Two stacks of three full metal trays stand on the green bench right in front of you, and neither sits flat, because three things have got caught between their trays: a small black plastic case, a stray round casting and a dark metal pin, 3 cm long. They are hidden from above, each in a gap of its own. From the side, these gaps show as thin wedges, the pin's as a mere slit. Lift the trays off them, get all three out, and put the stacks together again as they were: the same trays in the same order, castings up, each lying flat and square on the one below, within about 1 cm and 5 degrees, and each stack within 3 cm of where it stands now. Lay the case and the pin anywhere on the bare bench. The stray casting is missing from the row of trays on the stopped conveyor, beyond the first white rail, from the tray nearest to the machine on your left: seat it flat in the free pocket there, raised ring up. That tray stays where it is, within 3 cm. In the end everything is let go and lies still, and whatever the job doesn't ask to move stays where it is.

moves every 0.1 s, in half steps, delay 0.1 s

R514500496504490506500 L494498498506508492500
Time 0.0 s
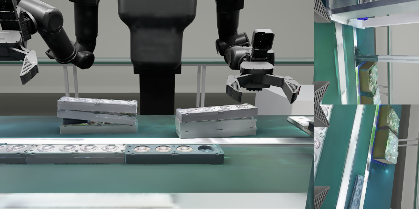C514 R409524384519556420403498476108e419513510 L557532385487528405401501513108e573503532

R526500495510480512500 L486496496512518486500
R548496489515464524500 L478482491517530476500e597494455
R565494484519452533500 L472480489523538469500e620496424
R573492480521446537500 L468472485523544465500
R575494480521446537500 L468470483523544465500
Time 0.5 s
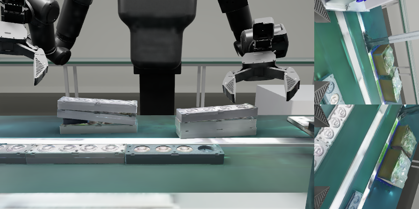C514 R420524382528571435415486449108e396505497 L551532385472549417409513539108e593502519

R573494480521444537500 L471468481521544465500
R571494480521444537500 L471468479521544465500
R565492478521446537500 L469472479523544465500
R565490478521446537500 L471474477523544463500
R563488476521446539500e513374338 L473476481523544463500e532386311
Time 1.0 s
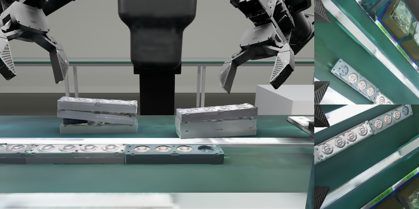C514 R438525379529588463451481415108e375484463 L543529384463575445436522573108e614497479

R569488476523442543500e541374337 L472478485525546463500e509372328
R572490486525434545500e559378348 L476478489529548463500e489368344
R576488494527428545500e576386358 L476480495533552459500e468364353
R553494538521442525500e538430431 L480484515533554463500e465374385
R530498575514464498500e490482508 L481486535533554469500e465390413
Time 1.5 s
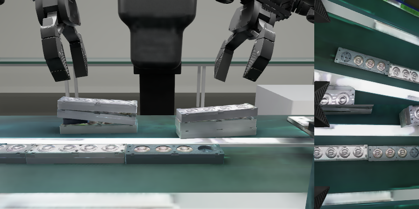C514 R457524380515599495504494400108e381462434 L533524384470593481478513597108e616472443

R507510616509490470500 L500498570518526499500e518462511
R492514636507506454500 L513512594503496528500
R482514636509510456500 L515518606501486540500
R478514621507510460500 L511514596499484540500
R479514591507506472500 L514512570499486528500
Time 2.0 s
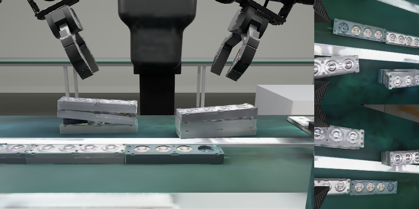C514 R461525409545589503510498401108e367457458 L532525404455589493489502599108e624462454

R478514569508506484500 L512512552502492516500
R489510538506502494500 L505508528502498508500
R494508516 L504506512
hold
Re500492500
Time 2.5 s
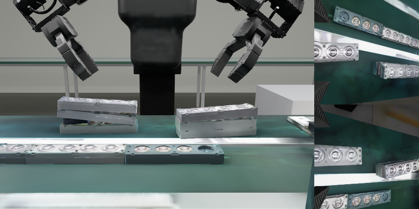C514 R458527420554584504508500400108e363440474 L534527413446584491484500599108e630452471

Re500492500
hold
hold
hold
R502516500500502500485 L500522500502498498487
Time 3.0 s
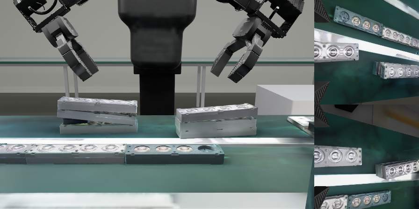C514 R458527420554584505508500400108e363441473 L534527413446584491484500599108e630453471

R506534500498502502485 L500544500502498498487
R510552506500500504470 L498566504502498498471
R512562510502498504477 L498578506502496498476
R510554508502498502485 L496566508504498498483
R506546508502500500494 L498552508502500500493
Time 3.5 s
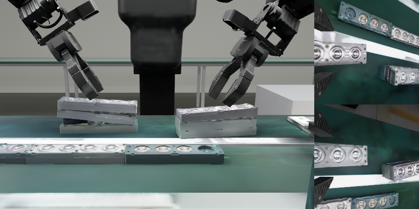C514 R459537420551586503507499400078e363447470 L534540413448585490482501598080e629457469

R502524504502500500460 L498526502500500500460
R502506506502500500460 L500508504502500500460
R502500500500500500460 L498498500500500500460
R504498500500500498460 L498498500500500500460
R504486500500500498460 L498486500500500500460
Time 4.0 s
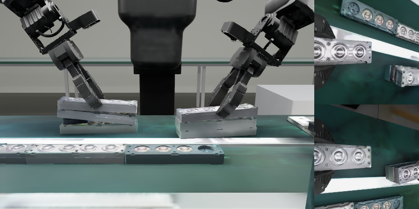C514 R459542421551586504507500400054e364450469 L534545413448585490482500598054e629459468

R502474500500500498460 L500476500500500500460
R482452497 L522464503
R464436497 L544460507
R416452496496500498490 L584472514498500502490
R380472498 L607484523498502504490
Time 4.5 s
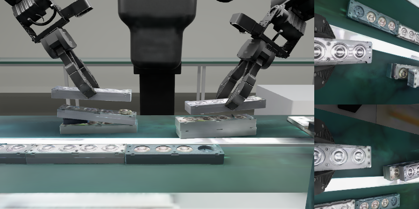C514 R455534421552585505507502400054e363441473 L539540415449585491481499598054e630453473

R346498499500502502490 L631500530
R350502504500502500490e519436527 L629502532e483410544
R354506504502504498490e514462512 L627502532500500502490e483428526
R352510506 L631502532
R376540504500502498490 L621520530
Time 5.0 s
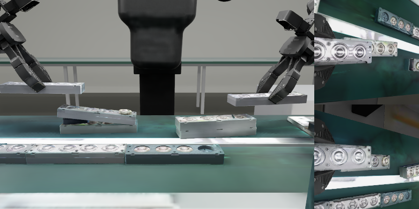C514 R419531422555583504508500400054e367422483 L573538423446584491484500599054e628431487

R400566501 L611538523500498502490
R450594505502500496490 L571564518
R482608501 L544582509
R504580500 L512560504
R506548500500500496490 L504538500
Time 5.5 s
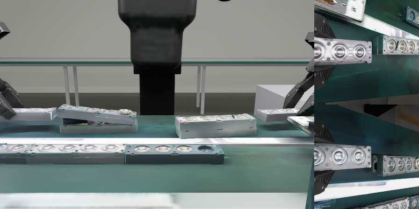C514 R401551423556583504507500400054e363436478 L593552428445583491483499599054e629436486

R502526496 L498520494
R504520500 L496516496
R504510498500500498520 L496508496498502502521
R504504498500500498520 L496502498498502502521
R504500498500500498518 L498500498500500502519
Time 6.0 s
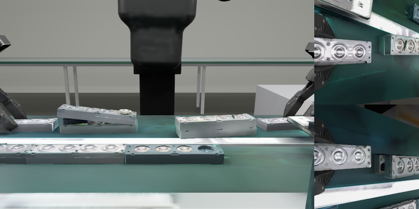C514 R401557422557582504507500400060e363442476 L593557428445583491484500599060e630441484

R502500500500500500508 L500502498500500500508
R504476500 L498484500498506498500
R504450500500498502500 L498466500496512496500
R528422497498496508500 L492448496490530490500
R556406496498494512500 L482440495488544484500
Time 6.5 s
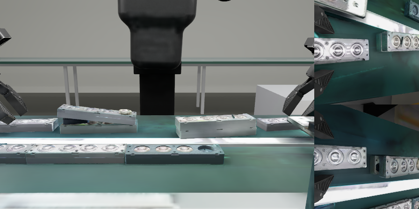C514 R402551423556583505507501400073e363437477 L593553429447584495492501600073e630438484

R606428495496492510495 L464444489484550484500e494466496
R636460496496492512500e510460492 L454454491484554484500e494472492
R656478503500490510494e503494474 L438468498486554484496
R654484507500490510500 L430476494485552482500
R660486505498490508500 L418482494486554484495
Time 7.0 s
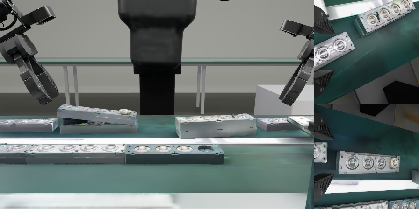C514 R430539422545589506511501401068e366430477 L584542429462592506539510592072e629434483

R662482503498490508500 L412486491486554484500
R660480501498492506500 L412488483484554484500
R662480497496492504500e574756380 L415488479484554486500
R640478494496494500495e592694379 L419490470484554486500
R618478502498494498495e591614387 L421492464486554484500
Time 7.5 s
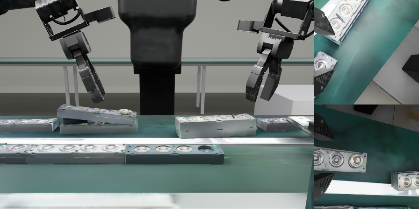C514 R463538422535594508515503401066e369467460 L564540426483598508580508560069e629450473

R560486502 L423490456486552486495
R518494501 L427490452486550488495
L447494458488536490495
L461496469492526494500
L484498484496512496500
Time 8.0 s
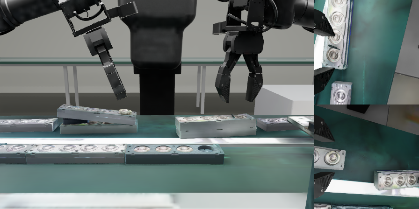C514 R474536422535593508517502402062e379480447 L549539416499600501598500522064e620479455

L494500494
hold
hold
hold
R516510498500500500495 L498510500500512500484
R530518499500500500495 L498522502500524502484
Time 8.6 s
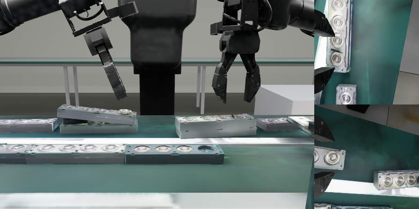C514 R474536422535593508518502402062e379480447 L547539415500600500598500519063e617481452

R522532501500500498495 L498532502502528502471
R508542500 L498536500502528500478e495492480
R496538504 L498530500500516500485e499484482
R494526504 L504522500500506498494
R496512500 L502512502
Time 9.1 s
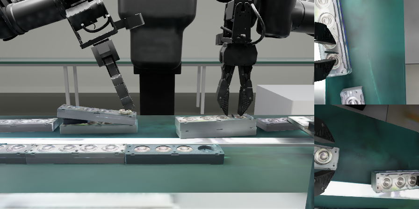C514 R478544422536593507518501402056e382484447 L547546415500600500600500497031e616481449

R496506500
R496504498500500502460 L500502500500500500470
R498506498500500502460 L500504500500500500470
R498504498500500500460 L500502500500500500480e504488494
R498502500502500500467 L500500502e504488496
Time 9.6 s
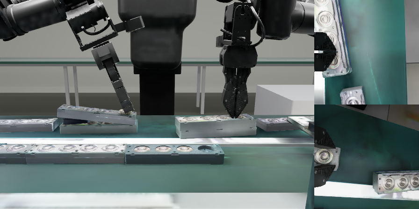C514 R478545422536593507518501402033e382484447 L547547415500600500600500497004e616481448

R496502500502502500467
R496502498500502500467
hold
hold
hold
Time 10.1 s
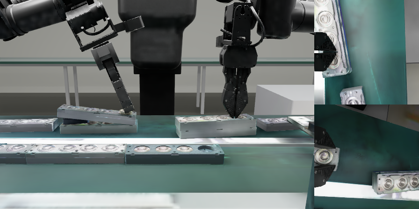C514 R478545422536593508518501402033e382484447 L547547415500600500600500497004e616479448

R498490498 L500490502
R498480498 L500480502502496500497
R523476483498494502490 L498472510504480502497
R547476465496486500490 L495472522504464504497
R576486438494482500490 L489482548508454504497e529468533
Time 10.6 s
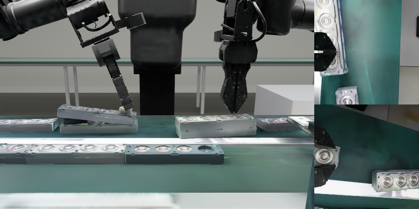C514 R480542420534594509519502402033e385483443 L546544417499600504600501508004e618478450

R590498421494480502490 L484490568510448506497e531466541
R603502415494478502490 L488508568512448504497
R601504413494478504490 L488522562512448504497
R601506413494480504490 L491540544512446504497
R603506413492480502490 L493550534514446506497
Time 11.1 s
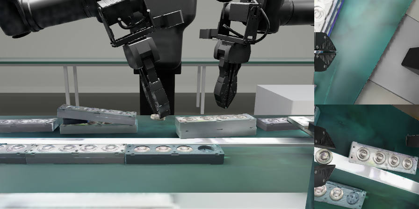C514 R503543400531594511536499407033e406482423 L543545431491599510584502554004e624472459

R598512419494478502490 L499550520512458504497
R592516423494478504490 L502542512508468502497
R566528444494484504490 L502532502504482500497
R541538465496486502490 L504522502502494500497
R518534487498492502490 L500512498500498500517
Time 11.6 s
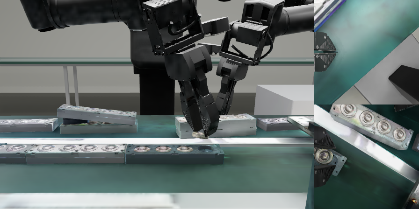C514 R523547383528595511550495414033e427478413 L542555435484598514565500576004e625473464

R506522498 L500506498500500500517
R506510506 L500502496500500500514
R504502504 L500502496500500500506
R506498504
R506498504
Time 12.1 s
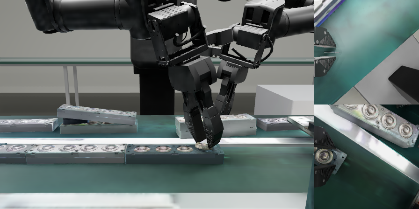C514 R524553381526596511553495415033e430479413 L542557435484598514564500577020e625473463

R506498504
R506498504
R504498502
hold
hold
hold
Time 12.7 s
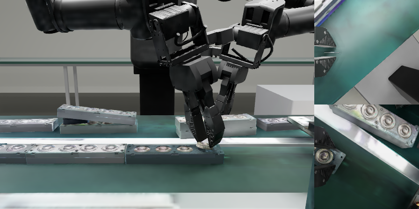C514 R525552381527596511553495416033e431479413 L542557435484598514564500577020e625473463

hold
R502500502
R506502502
R504504500
R500506498
R498508498
R498508500
R500506502
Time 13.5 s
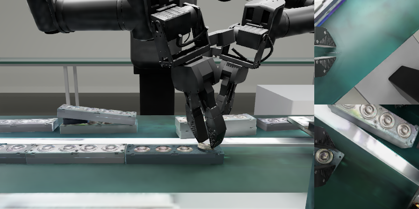C514 R526553381526596511554495416033e431480413 L542557435484598514564500577020e625473463

R502504502
R504502502
R504502504
R502502504
hold
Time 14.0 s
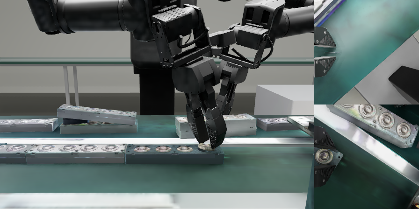C514 R526553382526596511553495416033e432480413 L542557435484598514564500577020e625473464

hold
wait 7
R502502502502498500514 L502478500500494502500
R502502502502498500512 L504456500500490504500
R502500502502500500510 L530436493500474512515
R496500498 L554428492503458518515
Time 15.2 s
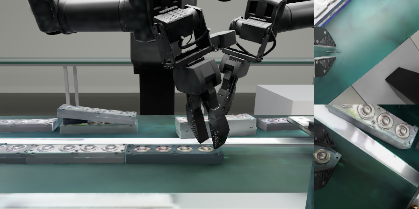C514 R527554382526596511554495416042e432480413 L543551435479597514559501581022e626467467

R498498498 L605454481504450516524
R498496498 L633480480503448518517
R490478502500504498500 L657498481506446516523
R482462505500506498500 L657504485508446516516e483426540
R443460526502514494507 L644510488508450516521e490460514
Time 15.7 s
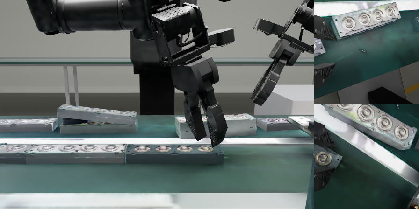C514 R526553383527596512553496415044e431480413 L567542432458591505522505597049e629434485

R409466545504522490507 L636516492508454516515
R382476561506524490511 L594524499508464512514
R378478570506524490507 L560532502506474506509
R374480570504526488510 L520520503502488504505
R374480570504526488507 L510510506
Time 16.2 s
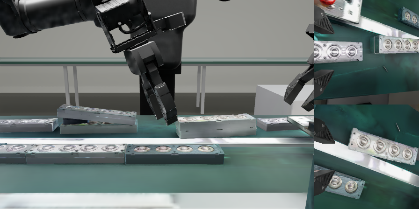C514 R500544397536593509534496406056e401481426 L594546428446584491485501599074e628432487

R372482572506526490511 L500502504
R372482570506526490508 L500502504
R374482566506524492510
R376484562506524494507
R403490545504518496506e439346592
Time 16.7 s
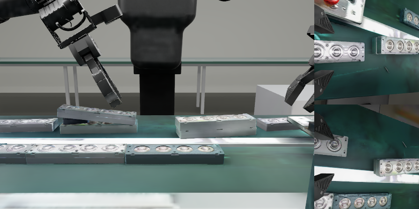C514 R470539415548588505512499401069e371469457 L594546429446584491484501599075e628432487

R425498532502512500500
R461500517502508502500
R482504505
hold
hold
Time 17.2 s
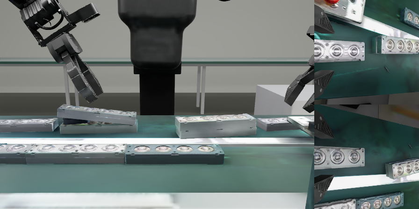C514 R458538420549587502504500400074e363448469 L594546429446584491484501599075e628432487

hold
R504522498 L498522498
R508546496 L494546496502498500500
R506556504 L494554498
R504552504 L498550500
R502530504502500498460 L502526500500498500460
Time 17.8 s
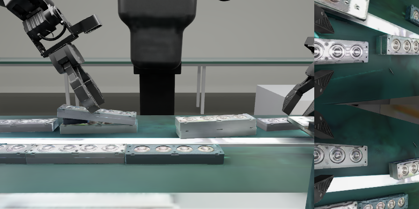C514 R459545419549587502504499400074e364453468 L593553428446584491484500599075e630437484

R500508504502500498460 L502506500500500502460
R498500500500500500460 L502498498500500500460
R496502500500500502460 L500500500500500500460
R496490498500500502460 L500486500500500500460
R496478498500500500460 L500474498500500500460
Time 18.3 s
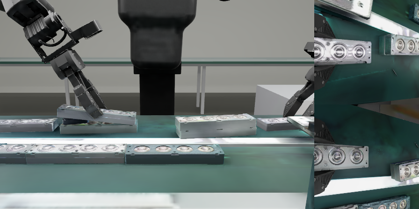C514 R459548420550587502505500400054e364455468 L593557428446584491483500599054e630439483

R472466497 L486440492
R450460497496498496490 L470414483
R404476495498498496490 L427420472
R374492500500500496490 L389440465
R354504504502502498490 L355462462496504504490e499492478
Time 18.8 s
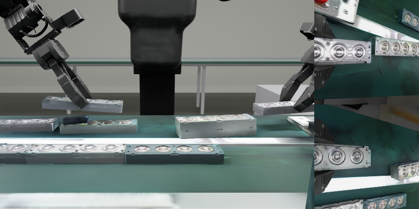C514 R446541420553584503507500400054e363438473 L586543427448585492481498598054e628431487

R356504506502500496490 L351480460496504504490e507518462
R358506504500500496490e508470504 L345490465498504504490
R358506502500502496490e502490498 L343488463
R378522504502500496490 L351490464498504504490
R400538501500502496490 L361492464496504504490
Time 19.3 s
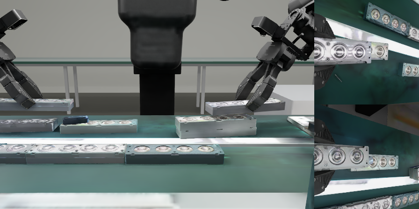C514 R411542422557582505508500400054e365428477 L550542418448585491481498598054e630441478

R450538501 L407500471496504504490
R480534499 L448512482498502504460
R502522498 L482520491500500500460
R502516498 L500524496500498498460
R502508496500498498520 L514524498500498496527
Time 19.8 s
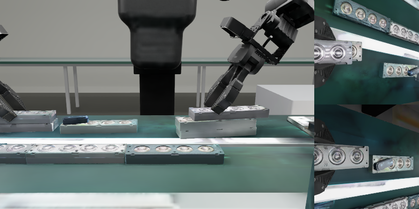C514 R401551423558581504507500400054e363436475 L531542413444582491484500599048e629461468

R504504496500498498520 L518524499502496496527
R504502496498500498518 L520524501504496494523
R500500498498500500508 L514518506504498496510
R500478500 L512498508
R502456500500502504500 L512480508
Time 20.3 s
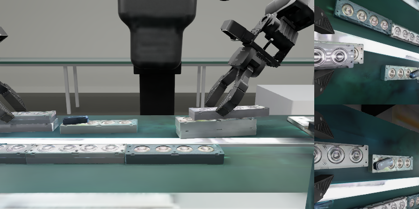C514 R402551422559580504508500400073e364436475 L532544412445583490483501599073e629461469

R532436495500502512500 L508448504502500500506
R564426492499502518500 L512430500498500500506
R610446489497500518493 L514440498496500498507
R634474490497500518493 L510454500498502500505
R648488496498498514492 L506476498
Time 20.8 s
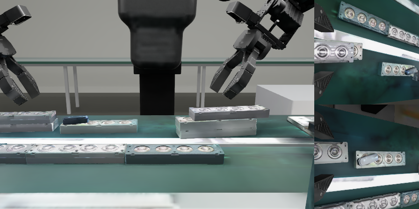C514 R412539421549587503504501400072e367421478 L535534414446584491483499598079e630452472

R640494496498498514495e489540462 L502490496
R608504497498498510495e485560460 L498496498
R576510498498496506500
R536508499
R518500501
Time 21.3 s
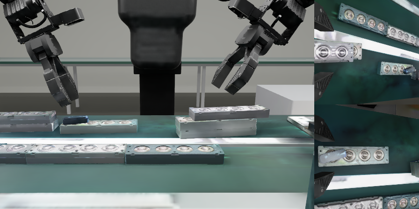C514 R441540419537593501503500400062e365431471 L536531414446584491483500599082e630449473

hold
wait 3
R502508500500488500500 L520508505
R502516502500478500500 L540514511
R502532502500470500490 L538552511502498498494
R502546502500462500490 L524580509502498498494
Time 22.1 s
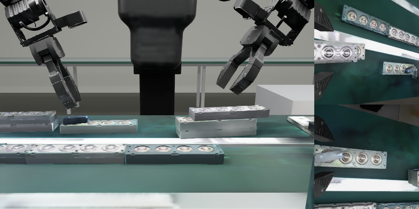C514 R442543420536593505516500401061e364437469 L540533415446583490484501599081e630446475

R504546502502478498492 L508574510504498500494
R504540500 L504556506
R502520500500500500460 L500526504500500500460
R500506504502500500460 L502508504500500500460
R500500502502500500460 L502500502500500500460
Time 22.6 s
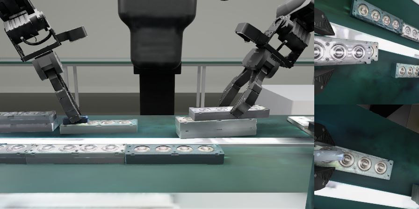C514 R442551419536593510529500404033e364449469 L542545416446584491483500599060e630451473

R500500500500500500476 L502502500500500500460
R500490500500500500477 L500490500500500500460
R500478502500500500477 L500478500500500500460
R511472530500500500477 L470472491
R520472557 L439472478
